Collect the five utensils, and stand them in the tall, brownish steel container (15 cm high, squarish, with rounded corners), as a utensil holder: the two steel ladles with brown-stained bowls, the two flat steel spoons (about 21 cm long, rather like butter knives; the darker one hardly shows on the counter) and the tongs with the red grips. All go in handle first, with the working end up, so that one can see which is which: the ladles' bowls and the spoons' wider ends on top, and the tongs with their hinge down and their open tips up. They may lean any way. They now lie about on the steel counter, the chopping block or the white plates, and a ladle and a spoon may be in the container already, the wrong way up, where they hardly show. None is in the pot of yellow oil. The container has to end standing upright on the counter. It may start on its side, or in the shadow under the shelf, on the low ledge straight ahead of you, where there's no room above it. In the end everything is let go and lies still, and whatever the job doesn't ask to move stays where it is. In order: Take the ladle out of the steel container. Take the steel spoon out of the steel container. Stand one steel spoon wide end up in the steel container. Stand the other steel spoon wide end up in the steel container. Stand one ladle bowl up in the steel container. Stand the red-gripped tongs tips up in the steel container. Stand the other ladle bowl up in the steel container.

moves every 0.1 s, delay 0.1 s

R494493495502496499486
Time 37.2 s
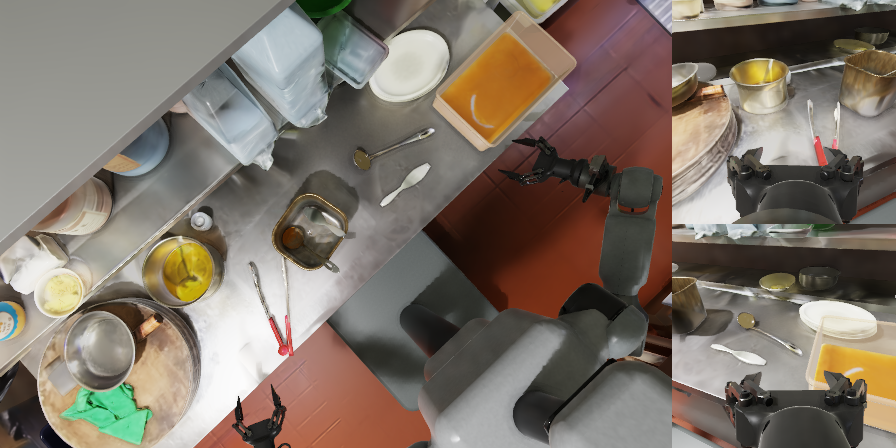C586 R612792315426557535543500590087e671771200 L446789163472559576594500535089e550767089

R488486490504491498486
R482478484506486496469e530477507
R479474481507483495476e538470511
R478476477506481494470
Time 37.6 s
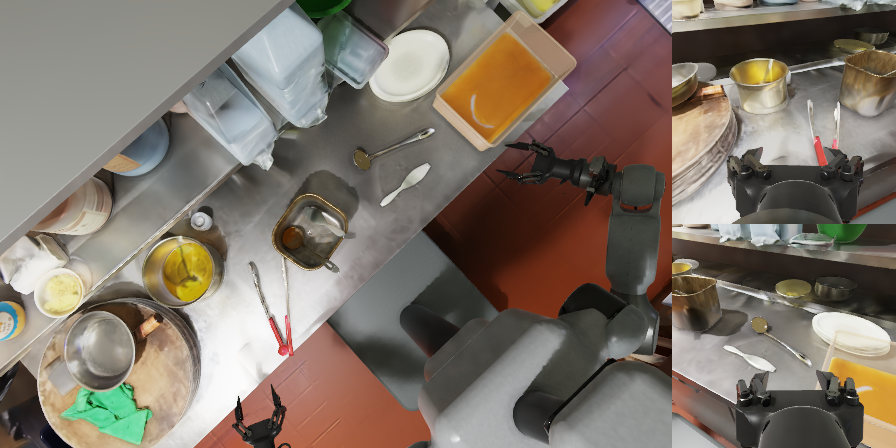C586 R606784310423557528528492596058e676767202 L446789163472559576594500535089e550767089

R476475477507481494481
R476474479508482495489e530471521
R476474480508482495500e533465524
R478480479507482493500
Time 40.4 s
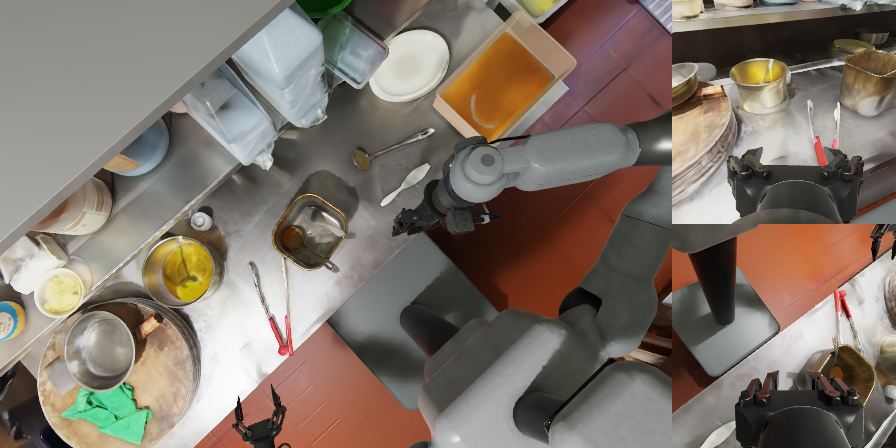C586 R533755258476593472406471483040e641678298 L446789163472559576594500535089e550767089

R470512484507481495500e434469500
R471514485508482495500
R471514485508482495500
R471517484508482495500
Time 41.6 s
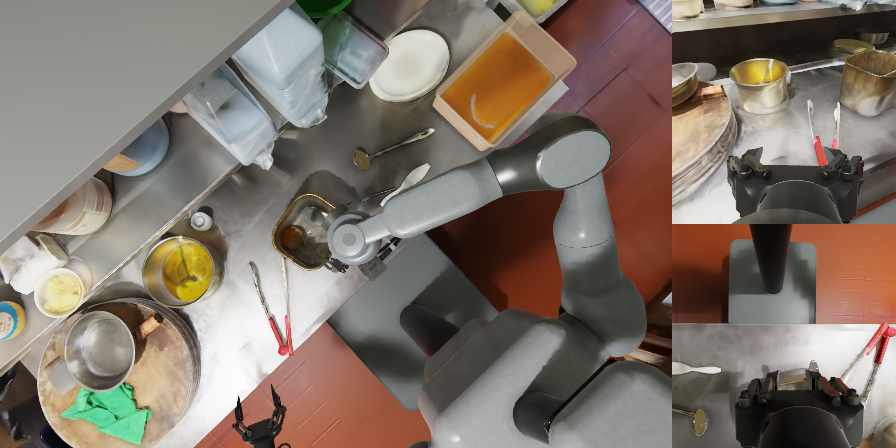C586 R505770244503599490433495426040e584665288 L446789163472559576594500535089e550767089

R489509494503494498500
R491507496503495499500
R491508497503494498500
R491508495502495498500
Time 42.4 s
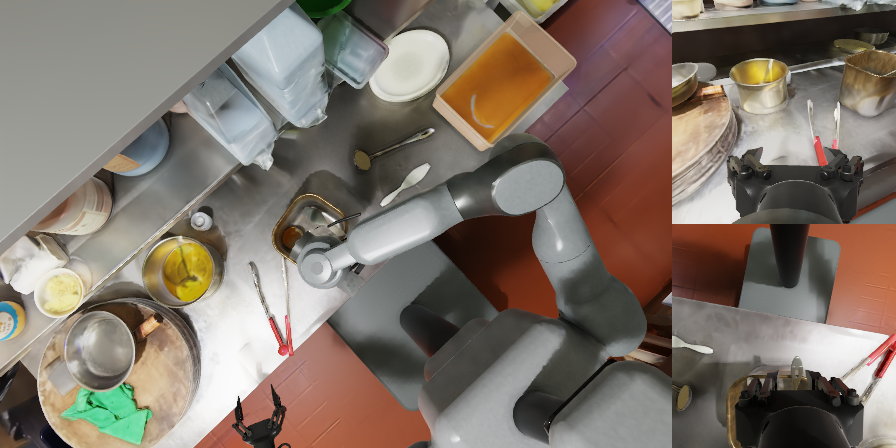C586 R498775241507600497444502417040e570666280 L446789163472559576594500535089e550767089

R496504498501497499500
R495504498
R496504499501498499500e493508499
R498503500e496507500
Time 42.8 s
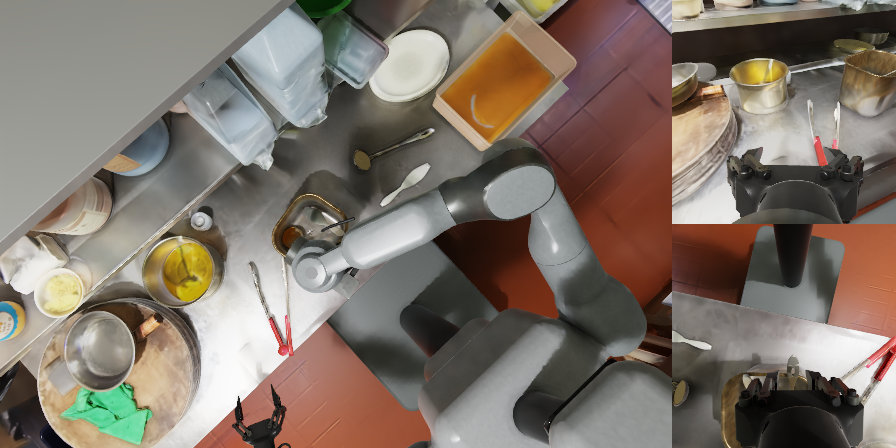C586 R497776241509600499447504416040e568668279 L446789163472559576594500535089e550767089

R499501497
hold
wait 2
R500509497500501501500
R501517496501502502500
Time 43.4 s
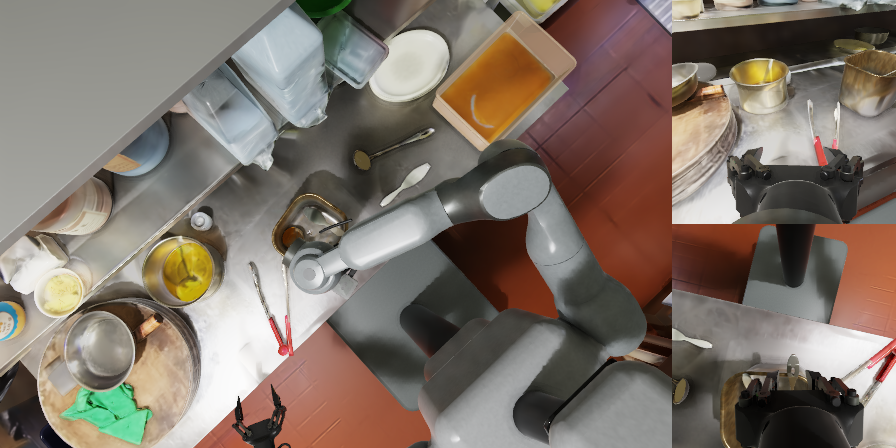C586 R496777240508600499446504416040e567669279 L446789163472559576594500535089e550767089

R505519495
R505516498
R503513499
R503511499e499513506
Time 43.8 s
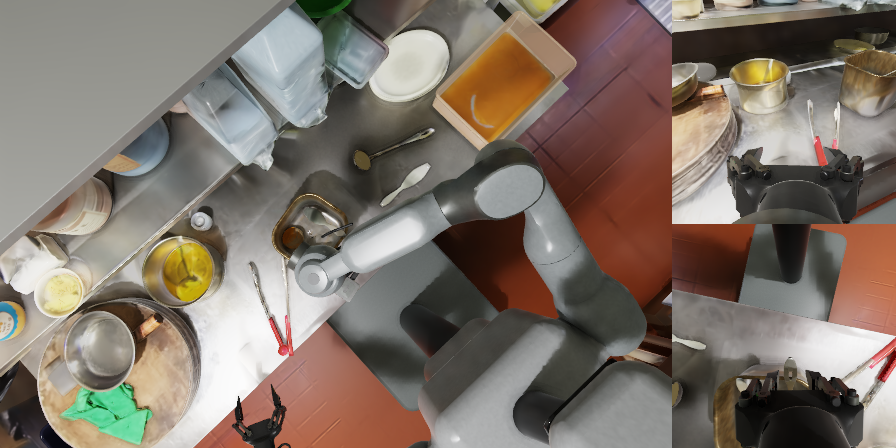C586 R496783239507600500445503416040e566672280 L446789163472559576594500535089e550767089

R503509499e500513506
R502508497
R502506499
R501506500
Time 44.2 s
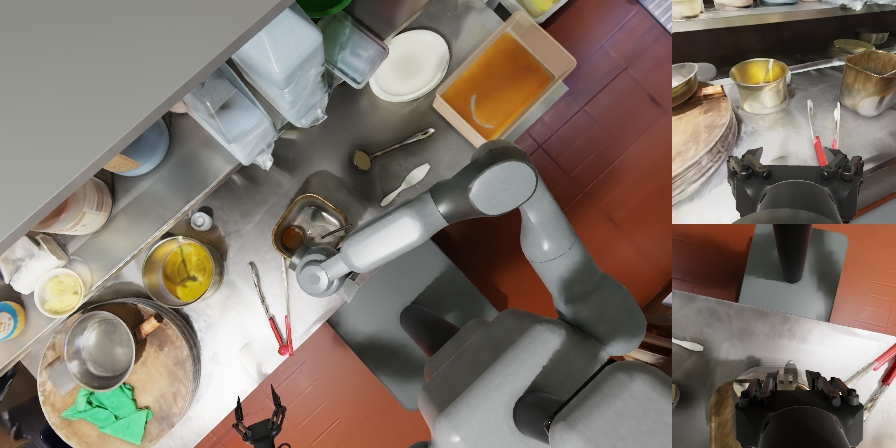C586 R497786239507600500446504416040e566675281 L446789163472559576594500535089e550767089

R502507500
R502507501
R502505501500501500460
R502503500500501500460
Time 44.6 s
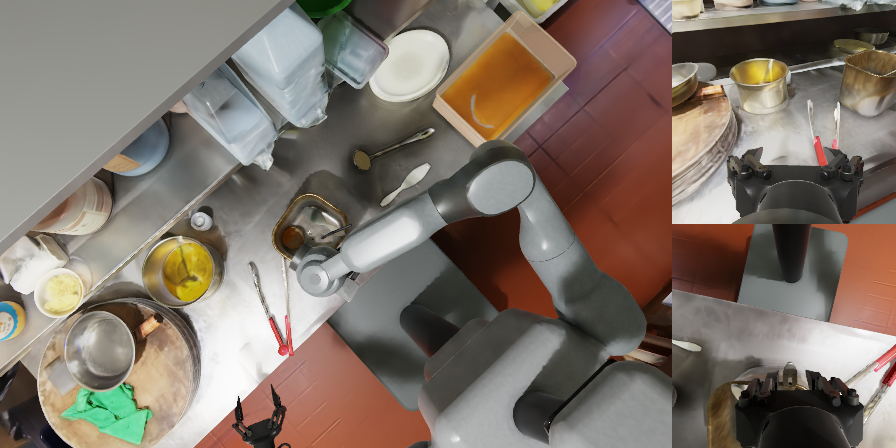C586 R497787239507600500445503416028e565676281 L446789163472559576594500535089e550767089

R502501500500500500472
R502501501500500500481
R502501501500500500481
R502501501500500500481
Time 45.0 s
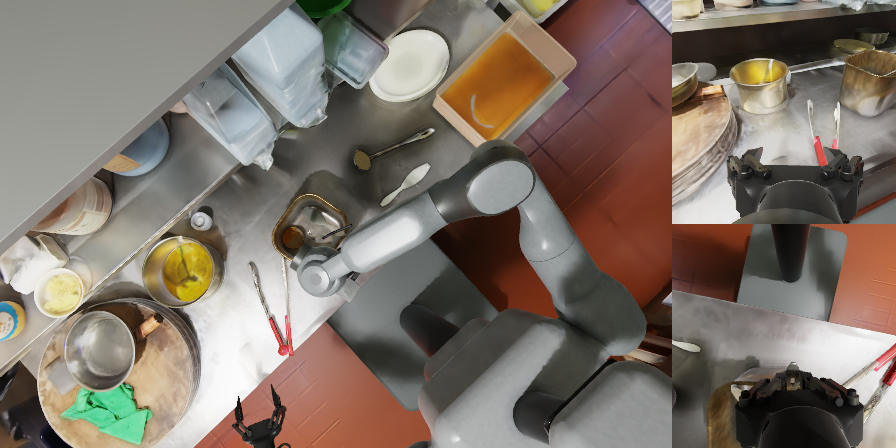C586 R497788239506600500445503417019e566676282 L446789163472559576594500535089e550767089

hold
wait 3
R501491501
R502481501
R500468501
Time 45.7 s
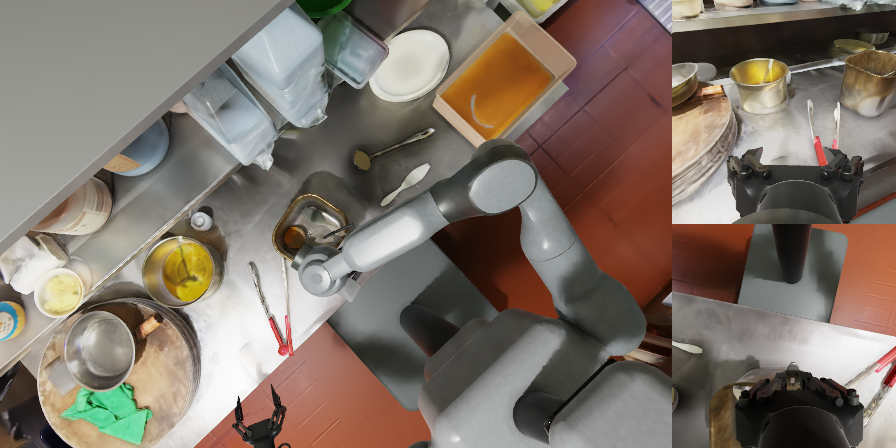C586 R499785239508600500445504417019e567674282 L446789163472559576594500535089e550767089

R497459500
R496455500
R497455501
R497455501
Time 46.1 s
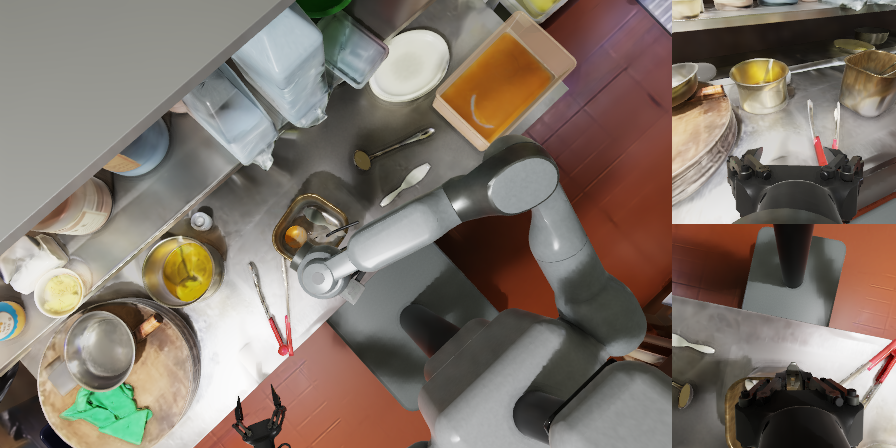C586 R500770239508600500445504416019e571666280 L446789163472559576594500535089e550767089

R497455501e512470489
R496455501e512468486
R496455504
R497456503
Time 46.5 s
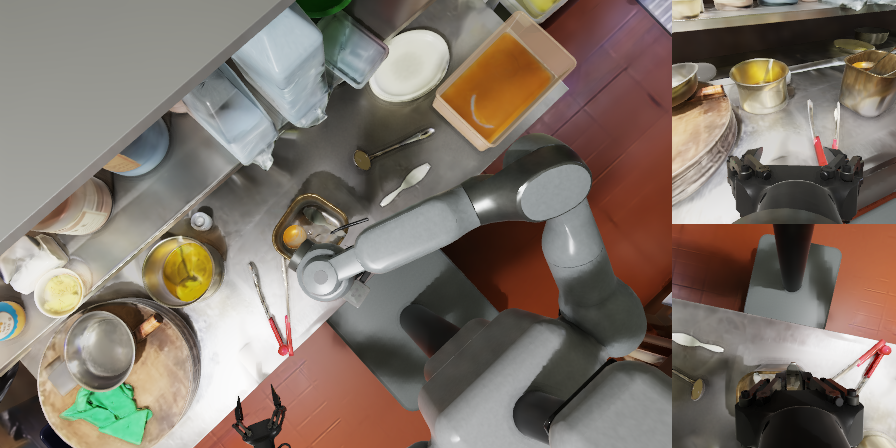C586 R501754240508600500445504417019e576656278 L446789163472559576594500535089e550767089

R497456501
R502465499500495506490e522475493
R507474497499491509490e531477500
R508486501500494505490
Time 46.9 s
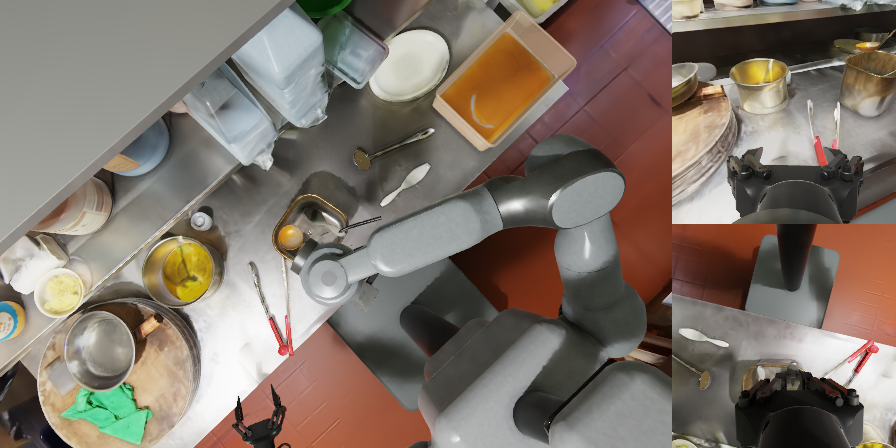C586 R503741239502600499451500413019e582649276 L446789163472559576594500535089e550767089

R502493502
R498497499
R498497498
R498497499
R498497499
R498497499
R498498499
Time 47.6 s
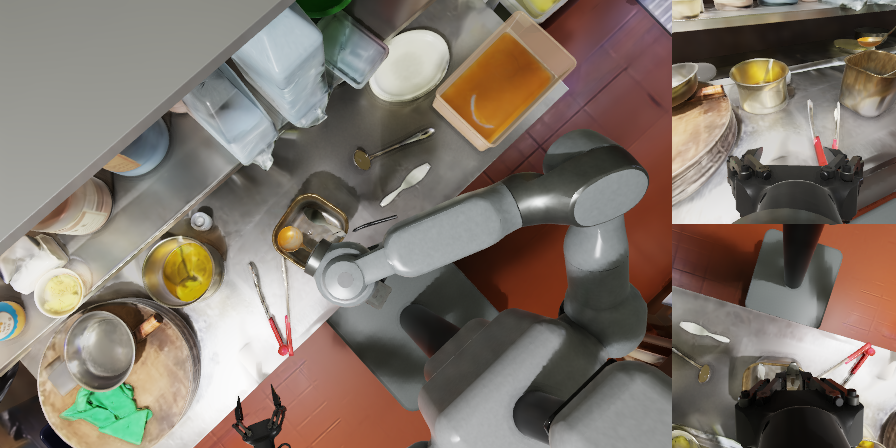C586 R503740239501600499452500412019e585647276 L446789163472559576594500535089e550767089

hold
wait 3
R507503498500494506490
R514506495499487511490
R522507494498485512490
